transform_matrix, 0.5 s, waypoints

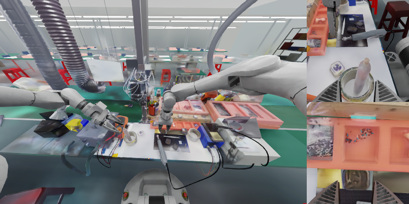R 479 -66 38, 6 0 -100, -1 -100 -1, 53. L 416 253 156, -12 -72 -68, -99 13 3, 54. Base. Camera 52 25 655, 80 -1 -61, 0 -100 1
right matrix: 0.998 -0.014 0.056 0.479 -0.014 -1.000 0.004 -0.066 0.056 -0.005 -0.998 0.038; gripper: 0.053
left matrix: -0.061 -0.991 -0.116 0.416 -0.679 0.127 -0.724 0.253 0.732 0.034 -0.680 0.156; gripper: 0.054
base: 0.000 0.000 0.000

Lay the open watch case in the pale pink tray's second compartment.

right matrix: 0.998 -0.022 0.061 0.487 -0.022 -1.000 0.004 -0.067 0.061 -0.006 -0.998 0.031; gripper: 0.054
left matrix: -0.061 -0.991 -0.117 0.416 -0.678 0.127 -0.724 0.253 0.732 0.035 -0.680 0.156; gripper: 0.055
